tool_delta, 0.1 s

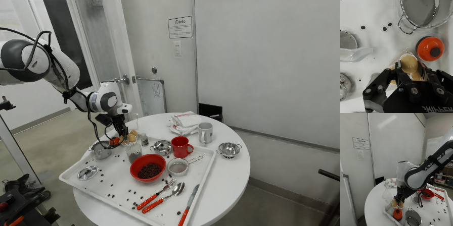R -337 550 856, 0 100 0, -70 0 71, 40. Camera 610, -5 44 90, 99 11 0

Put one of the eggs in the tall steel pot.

R505499485500501500460
